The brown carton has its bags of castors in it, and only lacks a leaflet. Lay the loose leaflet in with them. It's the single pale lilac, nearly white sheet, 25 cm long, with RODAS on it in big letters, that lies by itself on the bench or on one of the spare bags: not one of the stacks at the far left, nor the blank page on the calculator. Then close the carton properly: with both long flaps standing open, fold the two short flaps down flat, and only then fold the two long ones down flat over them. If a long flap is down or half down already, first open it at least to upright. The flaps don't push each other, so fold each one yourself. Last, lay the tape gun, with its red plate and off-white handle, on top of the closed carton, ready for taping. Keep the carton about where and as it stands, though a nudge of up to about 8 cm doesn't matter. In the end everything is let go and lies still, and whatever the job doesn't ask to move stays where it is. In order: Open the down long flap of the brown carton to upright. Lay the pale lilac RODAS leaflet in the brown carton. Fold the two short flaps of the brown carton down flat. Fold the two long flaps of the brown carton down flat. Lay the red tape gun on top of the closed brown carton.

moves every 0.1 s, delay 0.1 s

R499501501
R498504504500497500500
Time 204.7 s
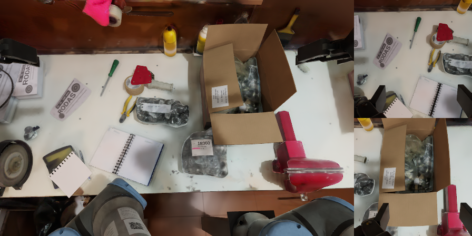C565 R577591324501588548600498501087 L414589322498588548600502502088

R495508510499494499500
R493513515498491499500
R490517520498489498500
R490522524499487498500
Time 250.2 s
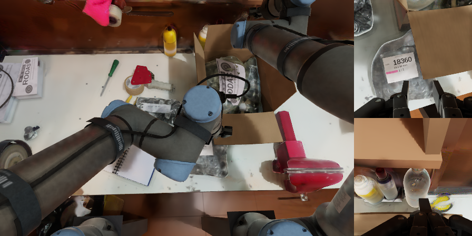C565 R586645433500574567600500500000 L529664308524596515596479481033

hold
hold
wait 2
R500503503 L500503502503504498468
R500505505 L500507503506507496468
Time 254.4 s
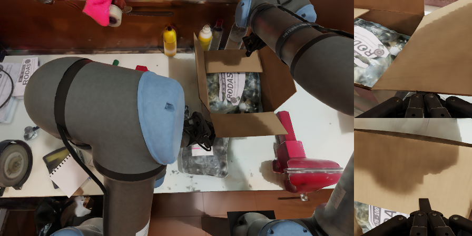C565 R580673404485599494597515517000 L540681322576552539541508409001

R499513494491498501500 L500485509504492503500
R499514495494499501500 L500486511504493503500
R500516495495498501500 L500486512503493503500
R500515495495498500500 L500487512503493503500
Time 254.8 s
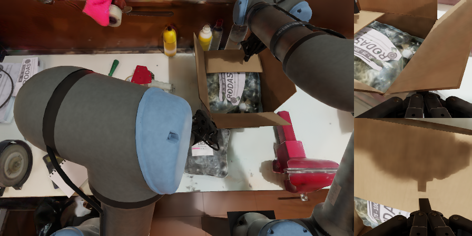C565 R579678401485598484597518518000 L540676325570553548549513414001

R500512495496499500500 L501488512503493503500
R500510495 L503489513503494504500
R500507497 L505489513502496504500
R500507499 L506489513501498505500
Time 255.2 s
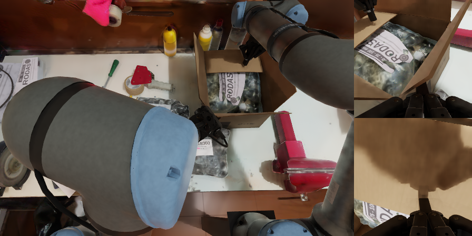C565 R580682400485597481597519518000 L541673330564555555555518418001

R500506500 L507490513500499505500
R500506500 L507491513500499505500
R499504500 L507492513500499504500
R499502500 L507493514500499505500
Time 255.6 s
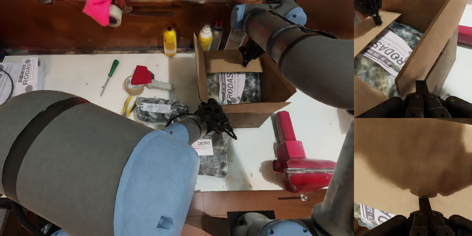C565 R580684400485597481597519518000 L543670335559559555554521419001

L508493514500500505500
L507493513500500505500
R500495500 L507494513500500504500
R500489500 L507496514500499505500
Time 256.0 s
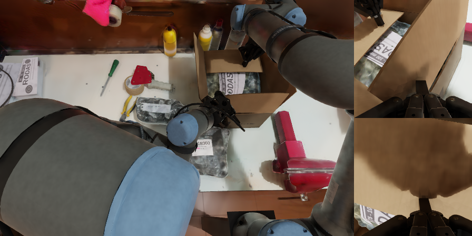C565 R579684400485597481597519518000 L546669339555563555553524419001

R501483500 L508497515500500505500
R501480501 L507497514500500505500
R502481501502499501500 L507498514500500504500
R502481502503499502500 L508500514500499504500
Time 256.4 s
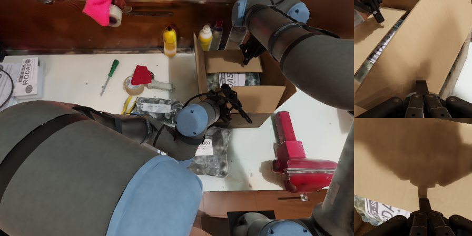C565 R580678400485597481597519518000 L548668343551566555552527419001

R503481502503499502500 L508502515499500505500
R503482501502500502500 L507502514499500505500
R504482501502499502500 L507502514499500505500
R504481501503499503500 L507503514499500504500
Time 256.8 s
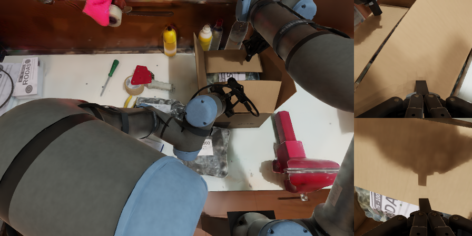C565 R580673400482597483596521519000 L551669348546570554551529419001

R505481502504499503500 L507503515499500504500
R505482502504499503500 L506503514499500504500
R505483501504499503500 L506503513499500504500
R504483501503499503500 L505504514499500503500
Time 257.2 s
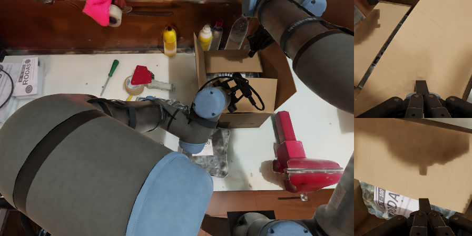C565 R582666400478597488595524522000 L554671354542573553549531419001

R504482501503499503500 L503505515
R504482501503499503500 L502506515
R505480501504499503500 L500507515
R505481502504499503500 L501507514
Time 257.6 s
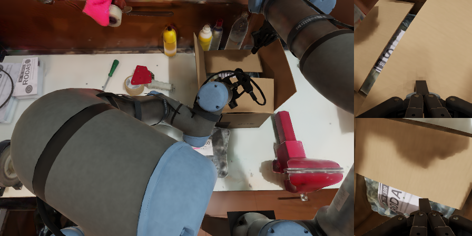C565 R583661400475596490593526524000 L554673358542574553549531419001

R505482502504499503500 L500508514
R505482502504499503500 L500509513
R505481502504499503500 L499510513
R505482502504499503500 L499510512
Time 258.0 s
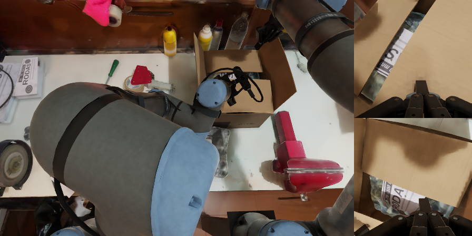C565 R585655401472596495592529527000 L555677363542574553549531418001

R506482502504499503500 L499510513
R507483502504499503500 L500510512
R509483502504499504500 L500509510
R510484502505498504500 L500507508
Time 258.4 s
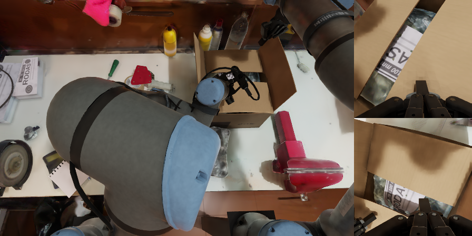C565 R587650401467595499590531530000 L555681366542574553549531418001

R511485502505498504500 L499506505
R512486503505498504500 L499505504
R513488502505499504500 L499504502
R514489503505499504500 L500504501
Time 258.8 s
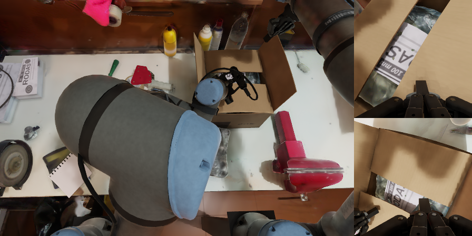C565 R592646402463593503588534533000 L555683367542574553549531418001

R515492502505499504500 L500502501
R516493502505498504500
R516495503505498504500
R515497503505498504500
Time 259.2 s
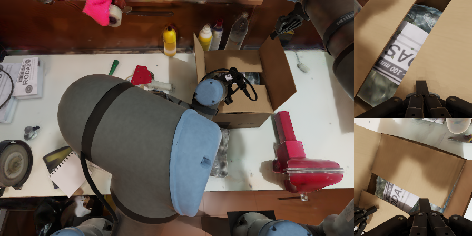C565 R597644403458590508585536538000 L555683367542574553549531419001

R516498503504499504500 L500495501
R516498503504499504500 L500489501
R517499503504499504500 L500484500
R515499503504499504500 L500483500
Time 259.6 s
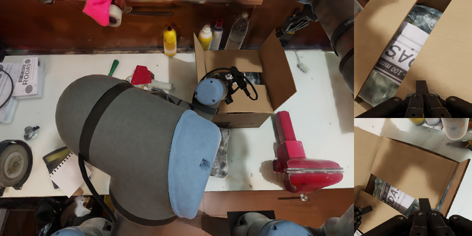C565 R603644404453588512583538541000 L555680367542574553549531418001

R515499503504499503500 L500484500
R514499503504499503500 L500485499
R511499502503499502500 L500488499
R510499502503499502500 L500489498
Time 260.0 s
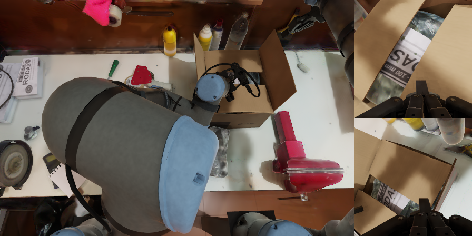C565 R607644404450585515581539543000 L554676367542574553549531419001

R510499502503499502500 L500490497
R512499502503499503500 L500489496
R510499502503499503500 L500490497
R509499502502499502500 L500491497
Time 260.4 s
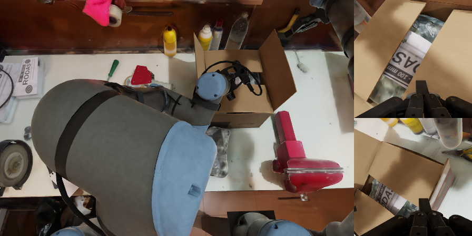C565 R611644405447583518579540546000 L554673366542574553549531419001

R508499501502499502500 L500491497
R508499501 L500492497
R505499500 L500494498
R503499501 L500495498
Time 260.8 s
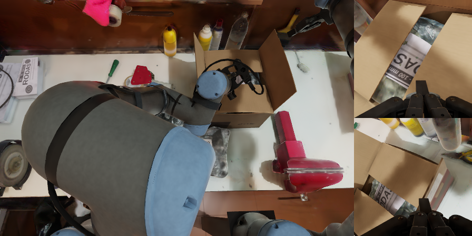C565 R613644405446582518578541547000 L554671366542574553549531419001

L501495498
L501494497
L500494498
L500493498
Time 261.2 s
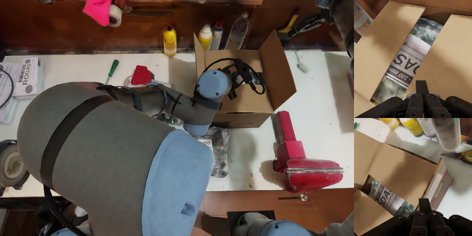C565 R613644405446582518578541547000 L555670365542574553549531419001

L500495498
L500495498
L500496498
L500495498
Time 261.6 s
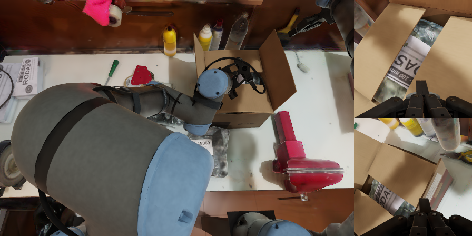C565 R613644405446582518578541547000 L554668365542574553549531419001

L500496498
L500496498
L500496498
L500495498
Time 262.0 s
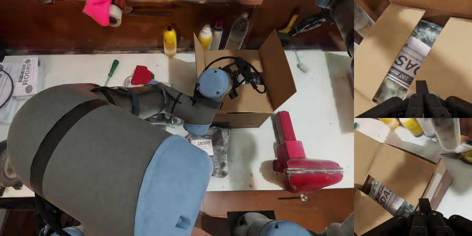C565 R613644405446582518578541547000 L554667364542574553549531419001

L500495498
L500496498
L500496498
L500496498
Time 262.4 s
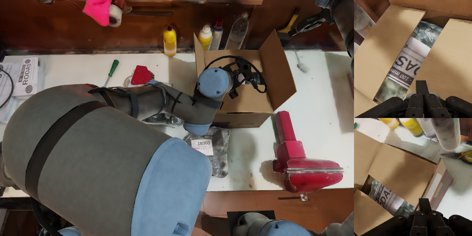C565 R613644405446582518578541547000 L554667364542574553549531419001

L500497499
L500498499
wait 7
L495497501499501501500
L480490504497504501500
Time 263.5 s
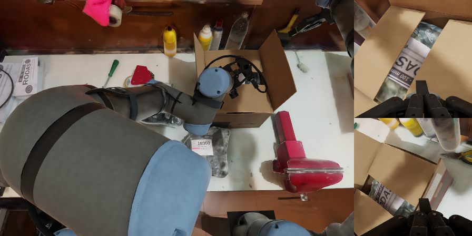C565 R613644405446582518578541547000 L554666364542574553549531418001

L459479506495508499500
L441468505494511496500
L433460500495512494500
L433456495496511492500
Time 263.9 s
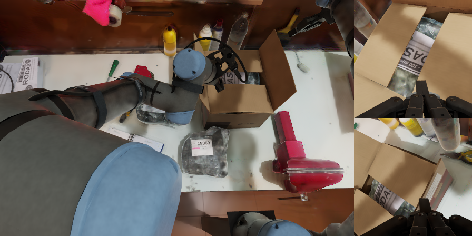C565 R613644405446582518578541547000 L536656365550576542539523411001

L440457492498510490500
L453463491500507490500
L470475493501505493500
L487488497501502497500
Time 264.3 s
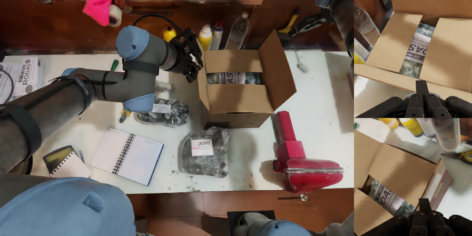C565 R613644405446582518578541547000 L518642362562570535532518407001

L496497500
hold
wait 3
R500504500 L499503501
R500507500 L499507500499501499500
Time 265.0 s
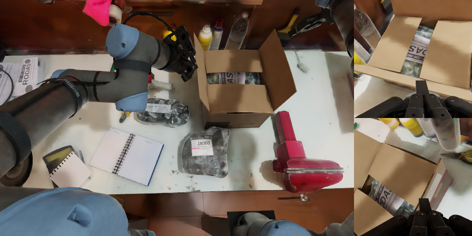C565 R613644405446582518578541547000 L517641362563570535532518407001

R500512500501500500500 L498512500499502499500
R500515499 L498515500498503498500
R500517499 L498517500499503499500
R500516499 L498517500499503498500
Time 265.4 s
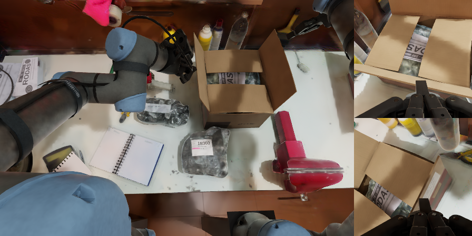C565 R613648405446582519578540547000 L516646362565569532529516406001

R500516500 L498517500499503498500
R500516500 L497517500498503498500
R500517500 L498517500498503499500
R499517499 L498517499499503499500
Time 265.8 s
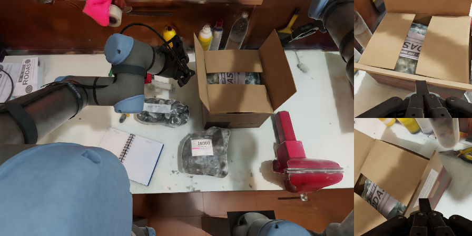C565 R613654405446582519578540547000 L515651362567568529526514405001

R499517499501500500500 L500517500
R498516499 L500516500499502498500
R494514499 L503516500
R491512499500500501500 L504516500
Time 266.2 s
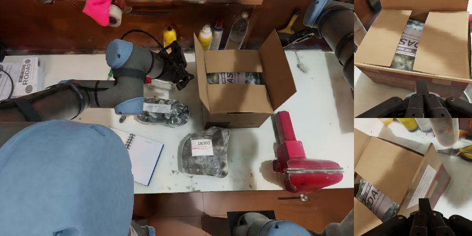C565 R613659405446582520578540548000 L515657362569567526524513404001

R487508500500499502500 L506516500
R485504500500498502500 L507516499
R484502500500498502500 L509514499
R483502499500498502500 L511513499
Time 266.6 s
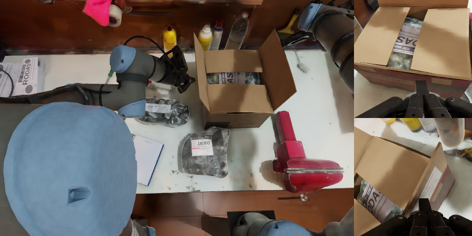C565 R607662405444580519576542549000 L518662362570567526524513404001

R484501499501498502500 L513508500
R483501499501497502500 L515504500500499501500
R484502499501497502500 L516500501
R484502500501497502500 L516499501
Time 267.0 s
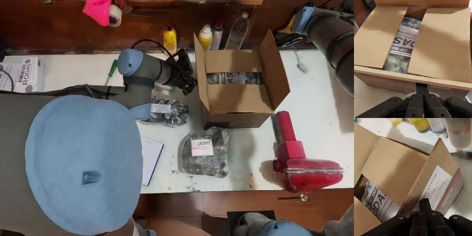C565 R602662405441579518574543552000 L523664362569567527525513404001

R485504499501498502500 L516498501499499500500
R485505500501498503500 L516499500
R485507499500498503500 L516500500
R485508500500497502500 L516501501500499501500
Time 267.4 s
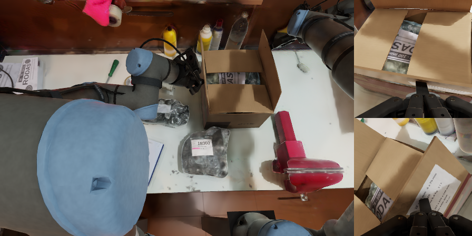C565 R597664405438577518571545554000 L528663362568568527526512404001

R486510499500497502500 L516502501
R486509500501497502500 L516503501
R486509499501498503500 L515504500
R485509499501497503500 L515505500499499501500
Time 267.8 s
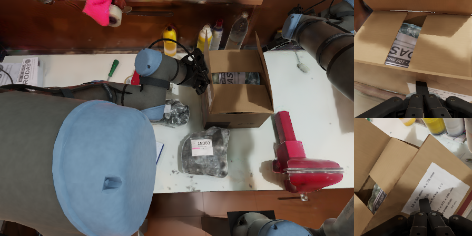C565 R592667405436575516568546557000 L534663362568568528526513404001

R486509499500497503500 L515506500
R485508499500497502500 L516507501
R486508499500498502500 L515507501500499501500
R486509499500498502500 L515507501
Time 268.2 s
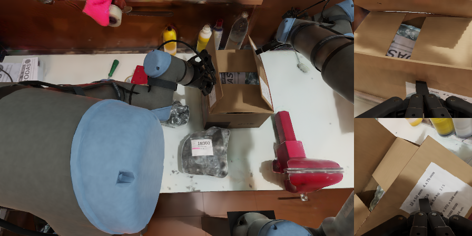C565 R587669405433573514565548559000 L539666362567569528527512405001

R487510500500498502500 L514507500
R487511500500498502500 L515508500499499500500
R488512499 L515508500
R488512499500498501500 L515508501500498501500
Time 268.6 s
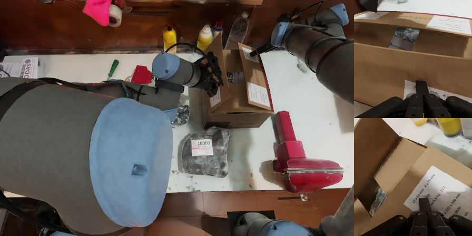C565 R583673405431571513562549561000 L544668362566570529529512405001

R489513499 L514508501
R490513500 L515507500
R490513500 L514508500499499500500
R490512499 L514508500
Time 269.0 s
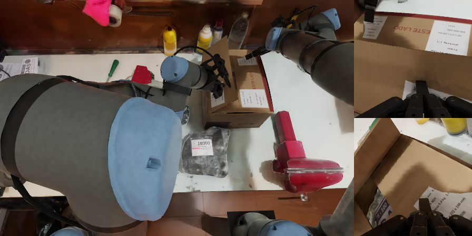C565 R580677405431571512561549562000 L549670362565570530530513405001

R491510499 L513510501
R492508499 L514510500500499501500
R495507499 L513512500
R497507499 L512512500
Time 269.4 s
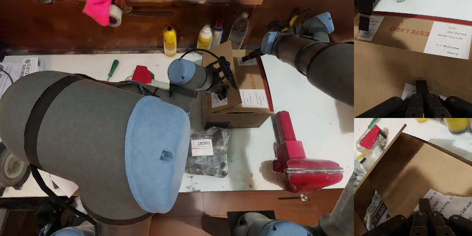C565 R577680405431571512561549562000 L554674362564571531532513406001

R499506499 L511513501
R499506499 L510513500
R499504499 L510513500
R499503499 L510513500
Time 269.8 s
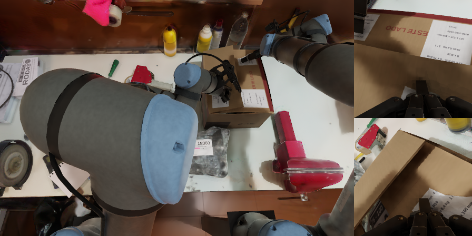C565 R577682405431571512561549562000 L557678362564571531532512406001

L509511500
L508510500
R499495500 L504508500
R499489500 L503507500
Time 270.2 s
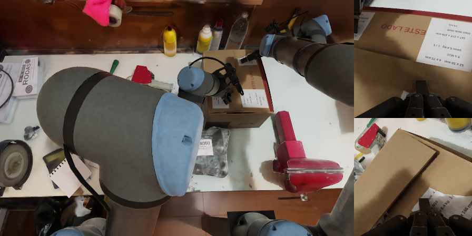C565 R577682405431571512561550561000 L560681362564571531532512406001

R500483500 L501506500
R500480501 L501507500
R500480501 L501505500
R500481501 L501503500
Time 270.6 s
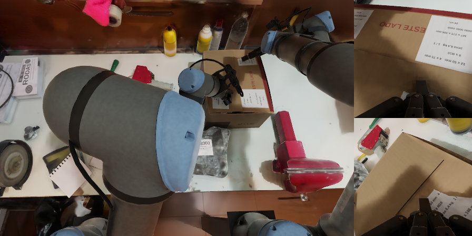C565 R577677405430571512561550561000 L560683362564571531532512406001

R500480501
R500481501
R500480501 L500495500
R500481501 L500489500
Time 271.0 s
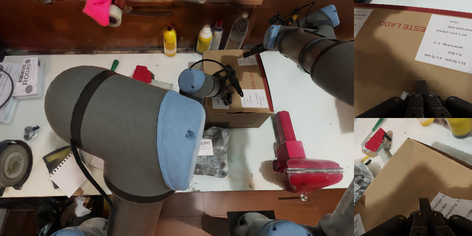C565 R577671405430571512561550561000 L560683362564571531531512406001

R500480501 L500483500
R500480501 L500482500
R500486501 L500483500500500500540
R500492501 L500485500500500500540
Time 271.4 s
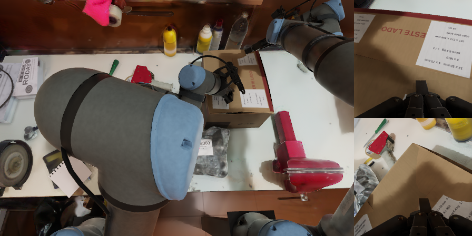C565 R577666405430571512561550561000 L560678362564571530531512406002

R500497501 L500487501500500500540
R500497501 L500488501500500500540
R500497501 L500489501500500500533
R500497501 L500489500500500500521
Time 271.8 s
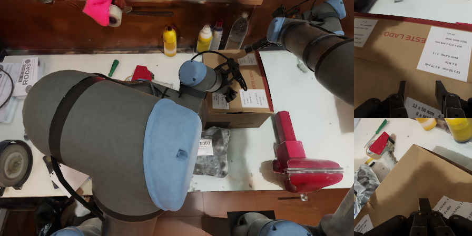C565 R577666405430571512561550561000 L560674362563571530531512406052

R500498501 L500491500501500500508
L500491500
L500492500
L500492500
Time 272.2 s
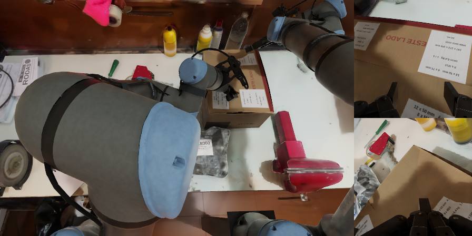C565 R577665405431571512561550561000 L560671362563571531532512406060

L500493500
L501493500
L500494500
L500494500
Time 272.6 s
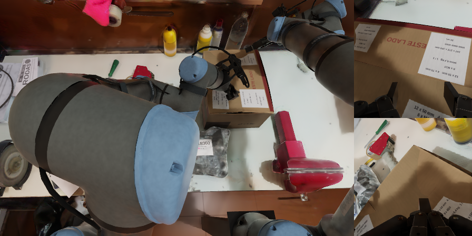C565 R577665405431571512561550561000 L560670362563571531531512406060

L500495500
L500495500
L500495501
L500494501
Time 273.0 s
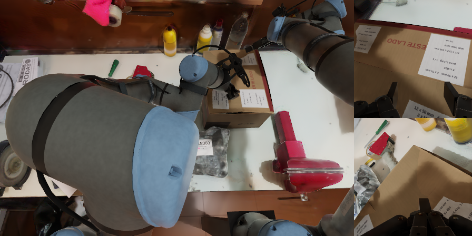C565 R577665405431571512561550561000 L560669362563571530531512406060

L500495501
L500495500
L500495500
L500494500
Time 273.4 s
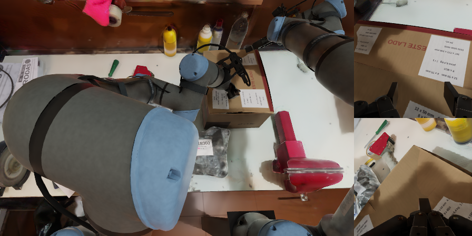C565 R577665405431571512561550561000 L560668362563571531531512406060

L500495500
L500495500
L500495500
L500495500
